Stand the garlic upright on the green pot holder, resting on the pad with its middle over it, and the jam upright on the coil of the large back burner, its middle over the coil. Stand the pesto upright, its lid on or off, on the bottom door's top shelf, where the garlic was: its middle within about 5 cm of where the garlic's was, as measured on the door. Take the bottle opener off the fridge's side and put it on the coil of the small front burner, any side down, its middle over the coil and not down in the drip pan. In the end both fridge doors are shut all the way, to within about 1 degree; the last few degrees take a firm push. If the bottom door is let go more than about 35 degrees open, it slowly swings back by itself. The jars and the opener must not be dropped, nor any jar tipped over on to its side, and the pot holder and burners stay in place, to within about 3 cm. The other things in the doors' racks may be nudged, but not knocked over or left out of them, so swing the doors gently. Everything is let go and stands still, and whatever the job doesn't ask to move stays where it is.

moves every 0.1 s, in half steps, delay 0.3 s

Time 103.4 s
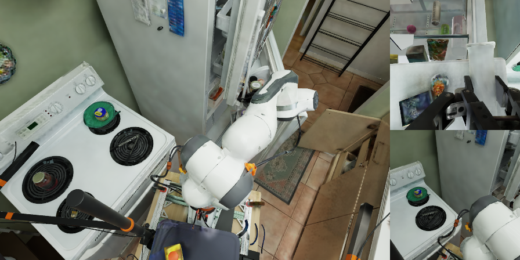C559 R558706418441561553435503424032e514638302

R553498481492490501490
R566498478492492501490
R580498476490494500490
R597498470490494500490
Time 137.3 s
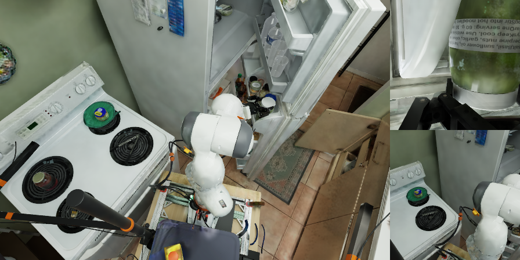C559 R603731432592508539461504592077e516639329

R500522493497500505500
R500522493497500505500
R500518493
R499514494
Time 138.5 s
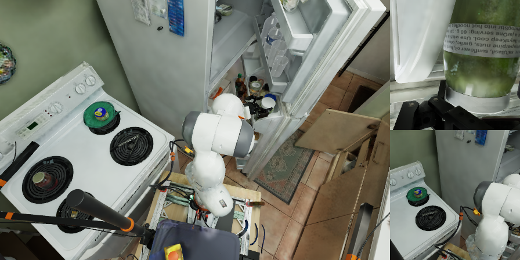C559 R602732432591510540459504591088e515639329

R451450466490500525500e415500409
R454452465488498528500
R461452458484498530500
R469450449481498531500
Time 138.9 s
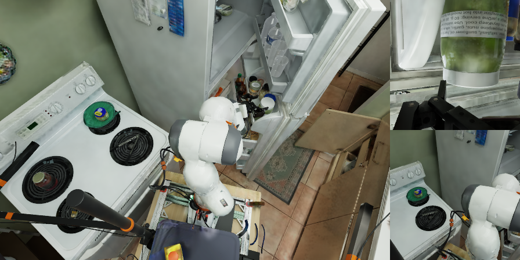C559 R594729430589519541458501591088e506639322

R489444429475498532500
R502438413470498533500
R510438405467496533500
R511442400465494532500
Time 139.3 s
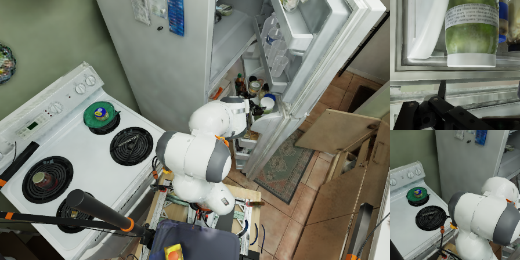C559 R589724426584537540457500590088e497639310

R504458417472494527500e494522396
R503476412475492529461e507524393
R506490404477492530461
R507500403479494530464
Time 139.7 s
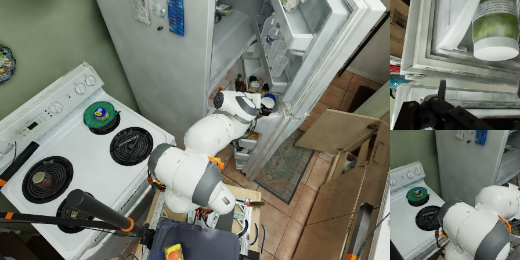C559 R592715415576555534456505590088e492641298

R500504427485494521474
R497508437487494518483
R495510445487496518493
R496510446489496519500
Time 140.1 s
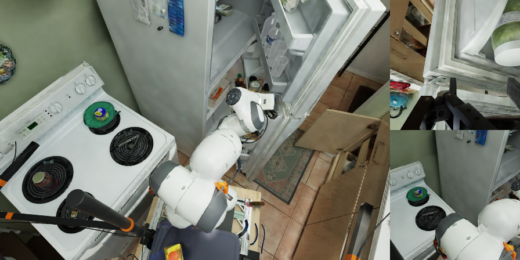C559 R595712403566568531453506588062e495644285

R497508452491496516500
R496506456492496514500
R495506462492496511500
R492506465492496511500
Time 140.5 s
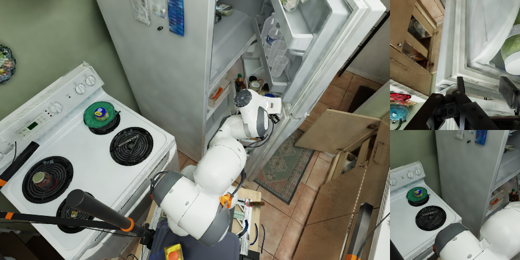C559 R596713396560574529451505587050e497647278

R492504470493496510500
R492504470493496510500
R493504471495496511500
R492504477494496508500
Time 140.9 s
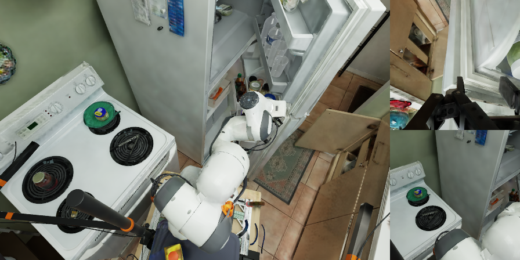C559 R597713392557577528450504587050e497648275

R490502483495496507500
R489502488495498507500
R488502489495498507500
R490502490495498504500
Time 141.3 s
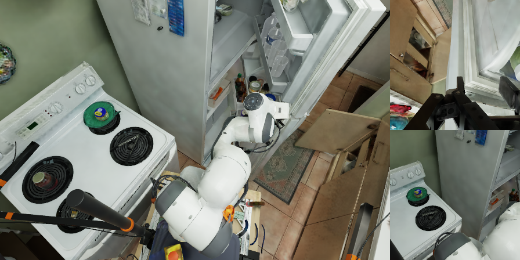C559 R597714389554579528450504586050e498649273

R490500490495498504500
R493500493
R493498495
R497498498
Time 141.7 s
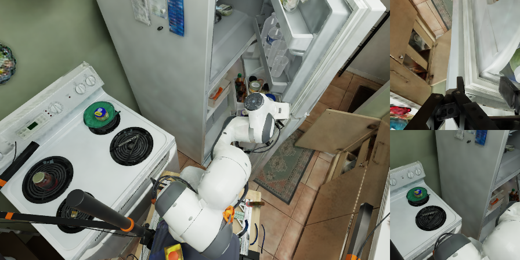C559 R597714389553580528450504586050e498649272

hold
hold
hold
hold
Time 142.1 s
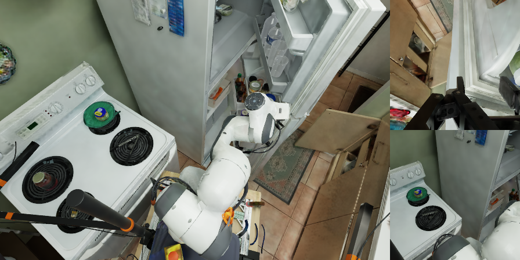C559 R596714388552581527449504586050e498650271

hold
hold
hold
hold
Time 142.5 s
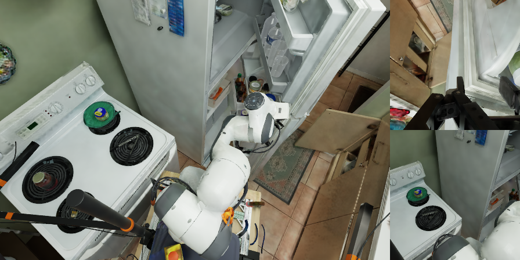C559 R596714388552581527449504586050e497650271

R507502497e501496506
R518502488497506505500e501492516
R535506478493510510500e503482531
R557508464487516515500e506472551
R576510453482520522500e515460574
R589512445479524530500e526450596
R596518443479526537500e539446615
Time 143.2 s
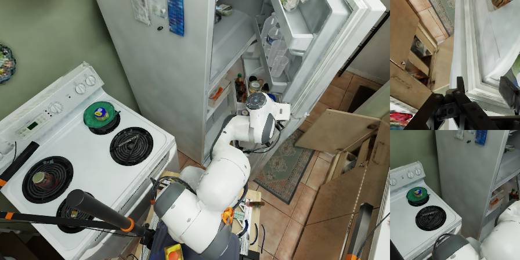C559 R597715386550583525451504587050e497649272

R599522442479526544500e555444631
R598528444482524551500e572446641
R596532450485522556500e589454648
R595534459493518559500e610464650
